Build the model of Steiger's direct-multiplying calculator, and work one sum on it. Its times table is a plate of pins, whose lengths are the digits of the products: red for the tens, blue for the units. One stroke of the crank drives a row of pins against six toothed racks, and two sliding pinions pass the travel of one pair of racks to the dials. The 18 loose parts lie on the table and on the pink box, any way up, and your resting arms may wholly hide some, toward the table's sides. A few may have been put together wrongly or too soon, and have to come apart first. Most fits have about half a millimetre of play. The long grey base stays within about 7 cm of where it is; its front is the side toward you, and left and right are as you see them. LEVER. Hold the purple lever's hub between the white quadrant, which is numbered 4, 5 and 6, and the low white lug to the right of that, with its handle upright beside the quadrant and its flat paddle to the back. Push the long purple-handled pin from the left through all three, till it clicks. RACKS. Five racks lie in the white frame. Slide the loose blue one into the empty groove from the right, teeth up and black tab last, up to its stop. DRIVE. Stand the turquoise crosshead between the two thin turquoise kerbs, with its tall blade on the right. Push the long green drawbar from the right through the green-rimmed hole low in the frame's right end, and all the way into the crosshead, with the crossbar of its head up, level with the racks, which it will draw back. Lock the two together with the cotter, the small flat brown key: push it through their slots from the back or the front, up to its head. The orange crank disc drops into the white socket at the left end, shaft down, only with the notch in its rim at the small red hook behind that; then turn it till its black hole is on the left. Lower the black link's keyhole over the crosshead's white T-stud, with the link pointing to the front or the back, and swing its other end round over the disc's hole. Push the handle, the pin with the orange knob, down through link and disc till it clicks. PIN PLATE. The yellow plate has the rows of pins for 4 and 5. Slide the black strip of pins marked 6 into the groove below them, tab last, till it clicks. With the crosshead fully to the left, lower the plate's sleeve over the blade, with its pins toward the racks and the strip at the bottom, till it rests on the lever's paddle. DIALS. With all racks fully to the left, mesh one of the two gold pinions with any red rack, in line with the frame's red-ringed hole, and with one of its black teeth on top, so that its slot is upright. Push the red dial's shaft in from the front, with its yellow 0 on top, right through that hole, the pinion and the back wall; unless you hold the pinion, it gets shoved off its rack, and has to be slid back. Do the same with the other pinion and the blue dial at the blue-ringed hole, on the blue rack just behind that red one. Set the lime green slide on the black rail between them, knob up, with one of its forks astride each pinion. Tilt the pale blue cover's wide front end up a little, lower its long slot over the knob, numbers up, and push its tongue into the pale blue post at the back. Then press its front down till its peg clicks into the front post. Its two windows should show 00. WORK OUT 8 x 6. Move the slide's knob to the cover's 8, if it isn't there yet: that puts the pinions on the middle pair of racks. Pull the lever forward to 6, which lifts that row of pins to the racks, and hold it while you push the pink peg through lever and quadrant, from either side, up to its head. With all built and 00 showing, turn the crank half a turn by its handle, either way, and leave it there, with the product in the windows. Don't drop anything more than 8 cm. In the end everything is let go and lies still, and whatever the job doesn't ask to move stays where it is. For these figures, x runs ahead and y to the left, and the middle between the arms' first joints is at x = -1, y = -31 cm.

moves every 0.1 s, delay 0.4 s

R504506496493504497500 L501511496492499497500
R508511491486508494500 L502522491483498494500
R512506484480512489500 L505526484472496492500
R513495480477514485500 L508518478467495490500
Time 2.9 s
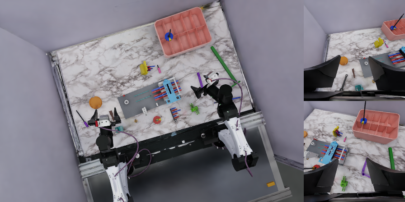C586 R561812300437537568576509565090 L440796259484518597599502516089

R514481477479514484500 L510507475466495491500
R517479474480514483500 L511504470467495491500
R519482472482513483500 L510503467469495493500
R520483472485511484500 L510500467473496495500
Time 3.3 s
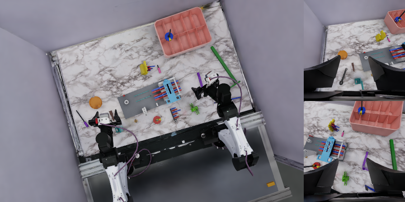C586 R564814297446552566581511557090 L441802257484539591598500518089

R517485475489509486500 L508498472478497496500
R515485479492507489500 L507496476482497497500
R509486486495505493500 L505493484489498498500
R505486492498504496500 L505490491494498499500
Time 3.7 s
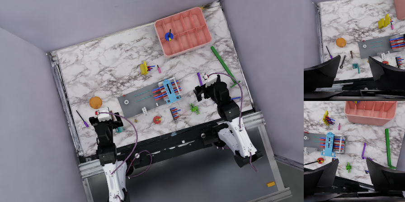C586 R567806292461569562587506548090 L443803251485565575598499521089

R502489496499503498500 L503490495
R500491497 L502490498
R500491498 L501491499
R499491499 L501491500
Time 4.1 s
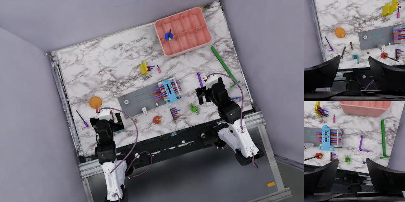C586 R570803287471575559590500544090 L445803246485575564598500522089

R498490500 L501490501
R498490500 L501490501
R498492501 L501491502
R499496500 L501495501
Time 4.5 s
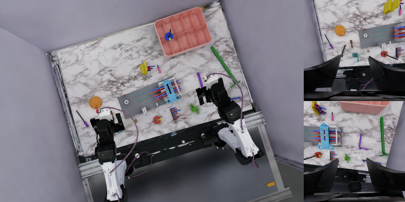C586 R570803287472577558590500543090 L445802245485576563597501522089

hold
hold
hold
hold
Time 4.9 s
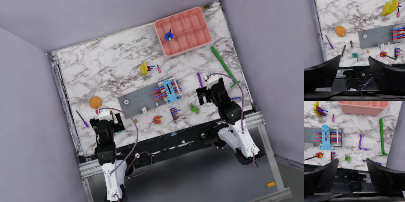C586 R570801287472576559590500543090 L445800246485575564597500523089

hold
R502504499498506502500
R503509498494512504500
R506520495489523506483
R510531493485531507483
R514543490481541507475
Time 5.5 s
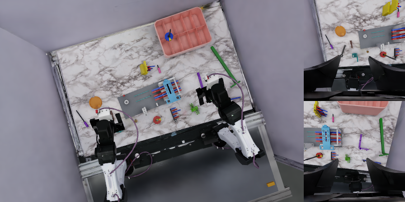C586 R570801286472576559591500542090 L445800246485576564597500523089

R517553487478547507487
R520556485478552505491
R522555484480555504500
R525552484483557501500
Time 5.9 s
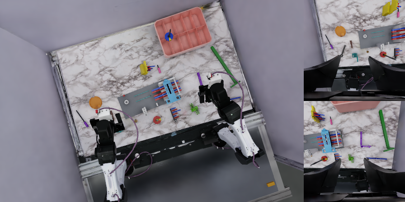C586 R571805286480579558598510519070 L445800246485576564597500523089

R528550483486558499500
R531548482490557496500
R534546481492556494500
R536542481495552492500
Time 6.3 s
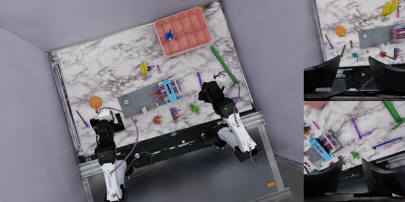C586 R574817282498588547596514477061 L445800246485576564597500523089

R537538481496549490500
R536533481498543488500
R536530480498539487500
R534526481499533487500
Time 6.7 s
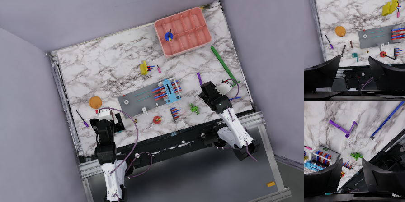C586 R579830279519592534572510432061 L445800246485576564597500523089

R533523481499528488500
R531523484498520489500
R530524485497514490500
R527522485495508491500
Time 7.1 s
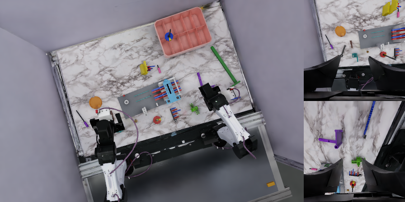C586 R585838276535591523541507409061 L445800246485576564597500523089

R523520486495505492500
R518514488496503494500
R516510489496502494500
R514508489496501495500
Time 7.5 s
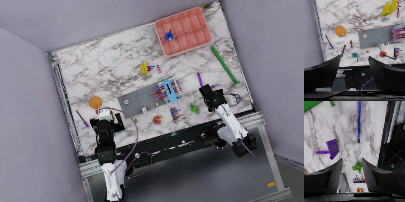C586 R591843274544588516524506403061 L445800246485576564597500523089

R513507489496501495500
R513507489495501495500
R514507488495501494500
R512505489495500495500
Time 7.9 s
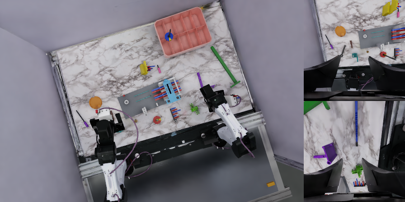C586 R593846274545588515521506402061 L445800246485576564597500523089

R508503492496500496500
R505501494497499498500
R503500495498499498500
R502500496
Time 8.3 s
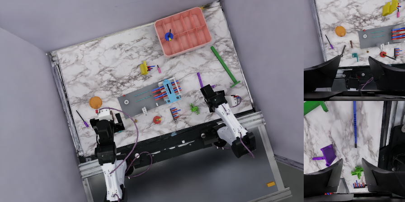C586 R595847273548587513520504402061 L445800246485576564597500523089

R501500497
hold
hold
hold
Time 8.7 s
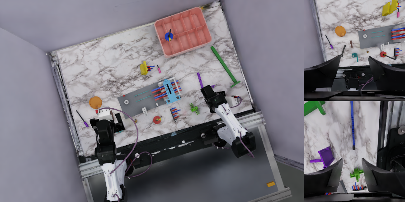C586 R596848272549586512520502402061 L445800246485576564597500523089

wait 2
R500503504501499501484
R500507507502498501484
R503513509502497502476
R505518513504496502487
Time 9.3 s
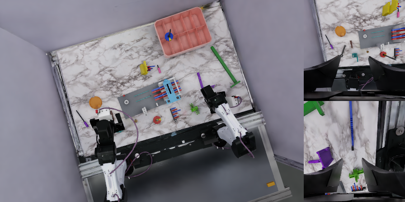C586 R596848271550586511520501402061 L445800246485576564597500523089

R507520513504496502491
R506520514505496502500
R505517514505497502500
R505514513505499501500
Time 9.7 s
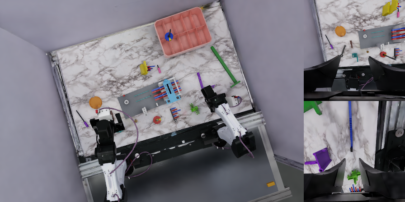C586 R598850270550586511522499402038 L445800246485576564597500523089

R503510512505500501500
R503508509504500501500
R501505509503500501500
R499503508503500501500
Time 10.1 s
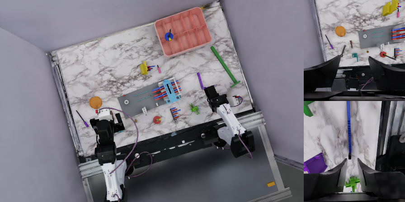C586 R602857270550586510524498403033 L445800246485576564597500523089

R498501509504500501500
R497501509504500501500
R498501509503500501500
R498501508503500501500
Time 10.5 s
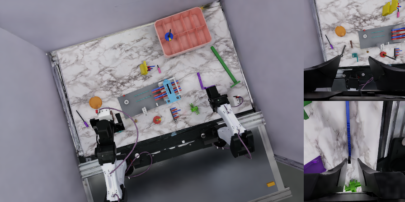C586 R603859270550586510523498403033 L445800246485576564597500523089

R498500507
R498500505
R499500503
R499500502
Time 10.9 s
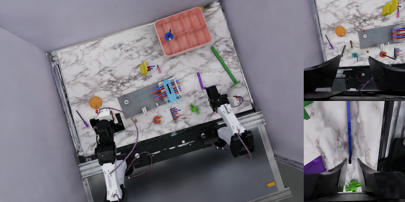C586 R603859271549586511524499403033 L445800246485576564597500523089

hold
hold
hold
hold
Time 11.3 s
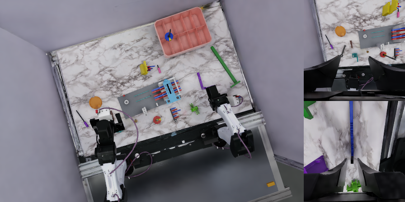C586 R602859272549586513524501403033 L445800246485576564597500523089

R500499500500500500468
R500499500500500500468
R500499500500500500479
R500499500500500500494
R500499500500500500494
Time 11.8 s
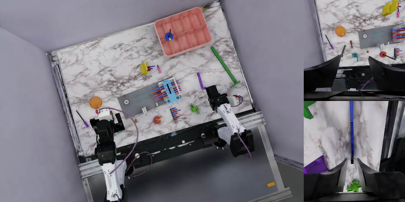C586 R602859272549586513524501403022 L445800246485576564597500523089

R500499500500500500494
R500493501
R500488500
R500478500
R500470501
R500470500
R501475497
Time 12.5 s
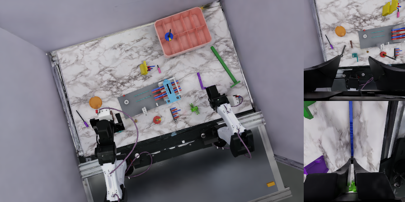C586 R602859272549586513524501403008 L445800246485576564597500523089

R502485494
R502491494
R501494496
R501495498
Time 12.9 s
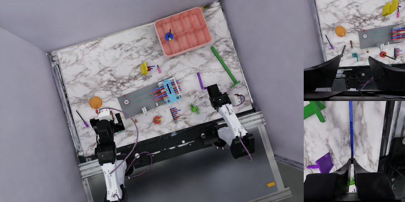C586 R602852274548586514524503403008 L445800246485576564597500523089

R500495500
R500495501
R500495501
R500497501
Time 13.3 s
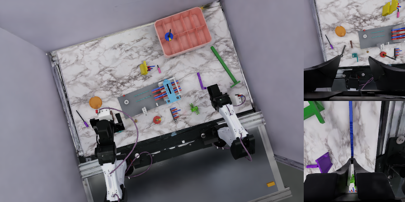C586 R602850272549586512524500403008 L445800246485575564597500523089

hold
hold
hold
hold
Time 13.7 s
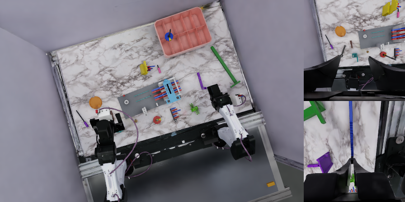C586 R602849273549586513524501403008 L445800246485575564597500523089

R498493497495495501493 L499498510502500504500
R497485493490490502493 L497496521505500507500
R494468492485481505493 L501495538508502512500
R491457490481475508493 L504495551511502515500
R488442488480467512493 L516497562513503518500
R487434486479460514493 L526499568515503520500
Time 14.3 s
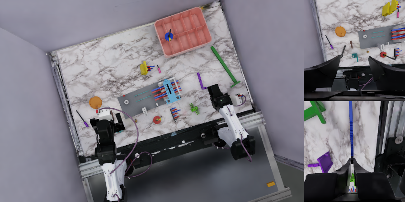C586 R602847273549586513526500404008 L446800247484574565597502522089

R487439486478453514493 L537502565516503519500
R488447486479448514493 L544505561517502518500
R488465489479444512493 L550508549517501516500
R489476494481443511493 L555509542517500515500
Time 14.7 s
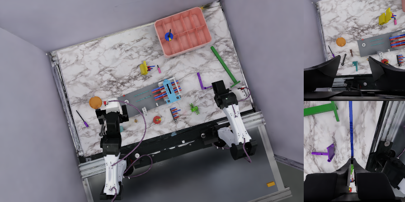C586 R601832275542590515545494411008 L451799261480567572598511516089

R489485500483442510493 L560511530517499512500
R490490507486441510493 L562511523517498511500
R491495513489441511493 L563513511517498509500
R491498517491441511493 L564514503517497507500
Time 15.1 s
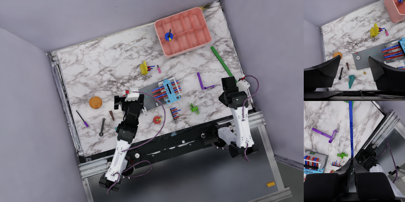C586 R600813274527595517579489440008 L470801279479552583596525509089

R490500521494441512493 L562517492517497505500
R489502525496441512493 L561518485516496504500
R489503528498441512493 L557521476515496502500
R489504531500441513493 L555523471515496501500
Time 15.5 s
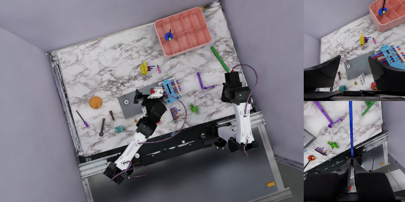C586 R599809276514598514599488489008 L495804286481537591594532506089

R487504534503441513493 L549530465513496500500
R486504536504441514493 L544535463512496499500
R484506539507441515493 L534541465509496499500
R482508542508441516493 L526545467507496499500
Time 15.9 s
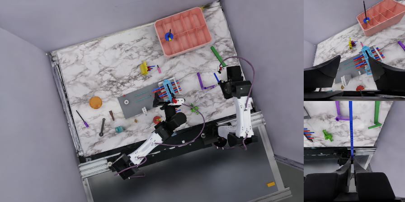C586 R600808282502599511591494541008 L519809281485523596594534507089

R480515544509441517493 L513549476505496500500
R477519547510441518493 L504552484503496501500
R475529548510443520493 L494552491501496502500
R474537550509445521493 L489549496500496503500
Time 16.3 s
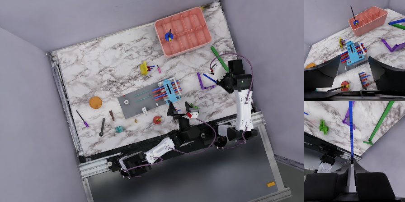C586 R599809291489599508558499581008 L539819270489512599595531507089

R474548546507452523493 L487542497500497503500
R474555541505457524493 L487536496500497503500
R470554532503467524493 L486530496499497504500
R465553524501475522493 L486526496499497505500
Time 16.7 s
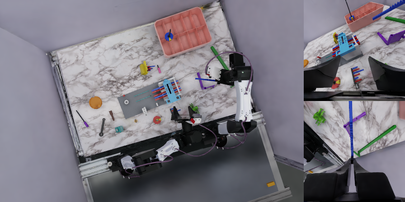C586 R597816301476597501510502599008 L544834265489510599595532508089

R457541515500485518493 L486519496499498505500
R452529512500493515493 L486516496499498505500
R449519506500496512493 L486513496499498505500
R451515502500498511493 L488512497499498505500
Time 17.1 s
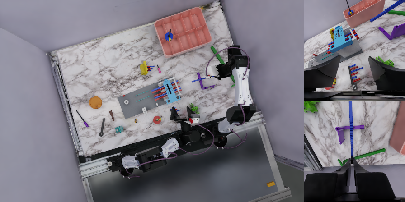C586 R595831312465593489472501596008 L543842265488510599595532508089

R461516496497500510493 L488512497498498506500
R469516492496501509493 L487513497498498506500
R476511493496502509493 L488512497498498506500
R479509494496502509493 L491509498498498505500
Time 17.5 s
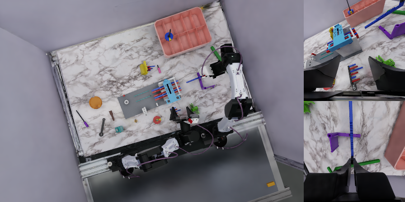C586 R586838316461591486461498592008 L543843265488509599595530508089

R481506495497502509493 L494506499499498504500
R481505495497502509493 L497503500
R481505495497501509493
R481505494497501509493
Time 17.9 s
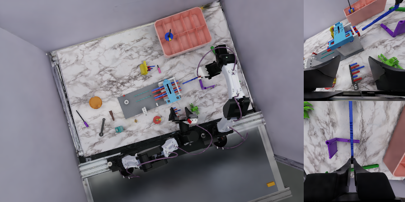C586 R582841315461591484460499592008 L540846264487510599594534509089

R483504495497501509493
R487502497498501507493 L501498501
R491499499499501505493 L501498501
R495500500499501503493 L501498501
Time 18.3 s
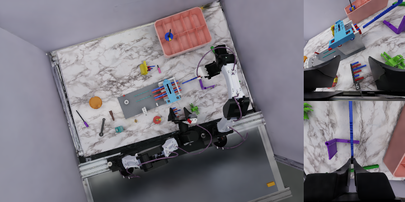C586 R580842314460590484461499592008 L539847264486510598593536510089

R497500499 L501498501
L501498501
L501498501
L501498501
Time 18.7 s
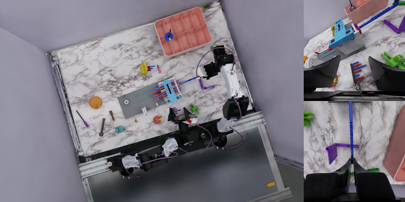C586 R577842314454587483462498592008 L539847264486510598593537510089

L501498500
L501498500
R502501500 L501498500
L501498500
